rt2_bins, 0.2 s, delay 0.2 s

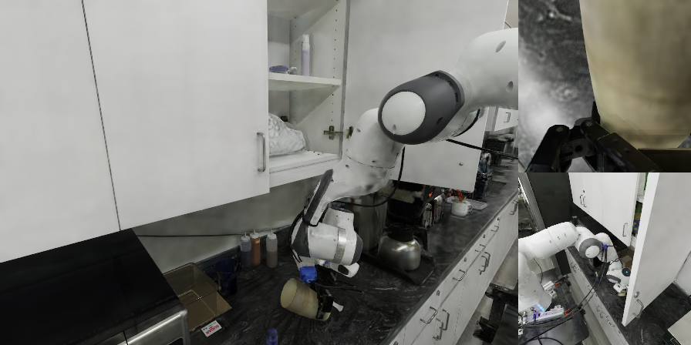R 593 -46 61, 10 18 -98, 84 -54 -1, 77. Camera 147 513 685, 77 -59 -23, -61 -79 -2

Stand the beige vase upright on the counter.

0 129 131 129 149 113 127 151
